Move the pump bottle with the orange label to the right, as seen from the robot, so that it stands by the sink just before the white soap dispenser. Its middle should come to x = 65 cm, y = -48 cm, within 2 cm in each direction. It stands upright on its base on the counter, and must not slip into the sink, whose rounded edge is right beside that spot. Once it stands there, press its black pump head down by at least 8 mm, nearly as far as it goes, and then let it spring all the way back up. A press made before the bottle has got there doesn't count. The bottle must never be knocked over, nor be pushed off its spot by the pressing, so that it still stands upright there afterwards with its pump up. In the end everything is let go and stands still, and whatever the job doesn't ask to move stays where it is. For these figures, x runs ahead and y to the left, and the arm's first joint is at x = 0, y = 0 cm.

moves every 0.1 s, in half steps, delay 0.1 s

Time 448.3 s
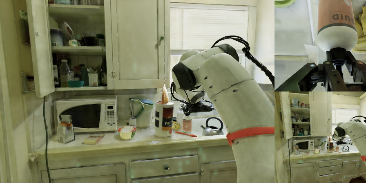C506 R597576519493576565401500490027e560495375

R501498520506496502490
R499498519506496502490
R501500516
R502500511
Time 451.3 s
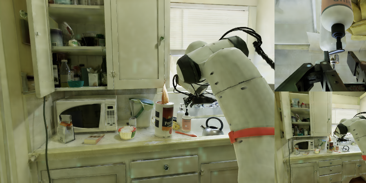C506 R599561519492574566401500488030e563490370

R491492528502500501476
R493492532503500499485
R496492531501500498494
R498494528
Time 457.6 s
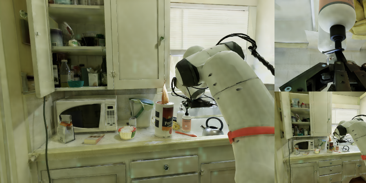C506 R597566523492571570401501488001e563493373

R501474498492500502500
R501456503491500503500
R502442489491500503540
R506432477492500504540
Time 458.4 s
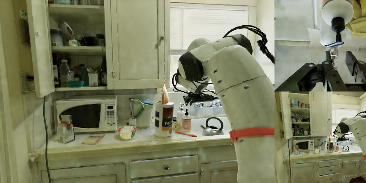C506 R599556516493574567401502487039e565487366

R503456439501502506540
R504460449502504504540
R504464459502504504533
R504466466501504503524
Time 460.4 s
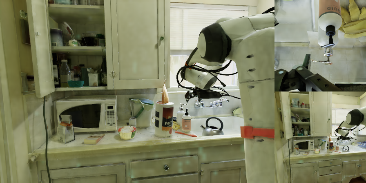C506 R600549502491573567401499488088e574477350

R499502504
R501504503
R502504504
R502504504
R502504504
R502504504
R502504504
R502504501
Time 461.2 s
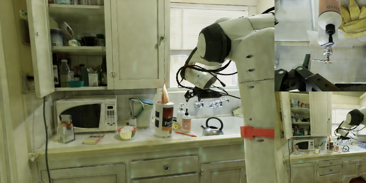C506 R600549502492573567401500488088e573477351

hold
hold
hold
hold
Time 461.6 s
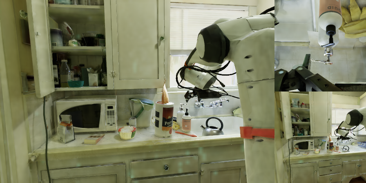C506 R600549502492574567401500488088e573477351

hold
hold
hold
hold
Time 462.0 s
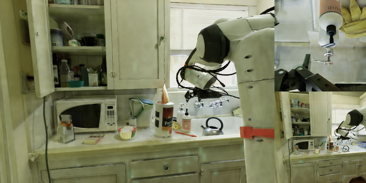C506 R600549502492574567401500488088e573477351

hold
hold
hold
hold
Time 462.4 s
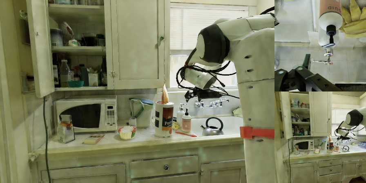C506 R600549502492574567401500488088e573477351

hold
hold
hold
hold
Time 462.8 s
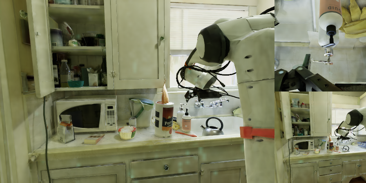C506 R600549502492574567401500488088e573477351

done
